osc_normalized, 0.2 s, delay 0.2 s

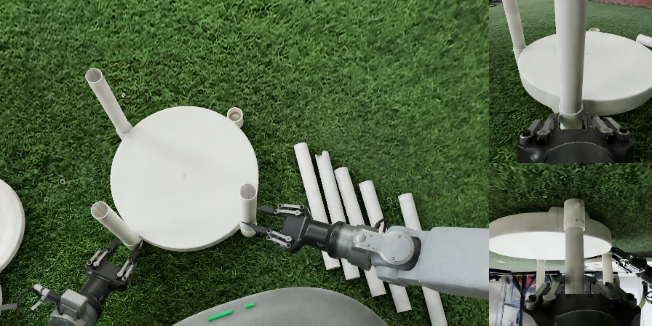R 366 -70 122, 54 77 -35, -82 57 -1, 28. L 402 176 25, 67 -53 -53, -62 -78 0, 35. Camera 119 8 1248, 30 -8 -95, -26 -96 0

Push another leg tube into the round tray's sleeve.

[-0.001, -0.004, -0.026, 0.000, 0.000, 0.000, 1.00, 0.000, 0.000, 0.000, 0.000, 0.000, 0.000, 1.00]
